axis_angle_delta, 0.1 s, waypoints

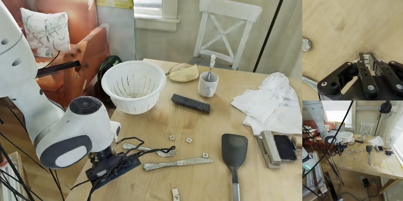R 359 -8 13, 0 0 -100, -100 -1 0, 17. Camera 318 -369 680, 36 63 -69, 85 -53 -3

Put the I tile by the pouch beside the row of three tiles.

position: -0.1 0.1 0.2; rotation: 0.13 0.37 -0.92 0.3; gripper: 3.6
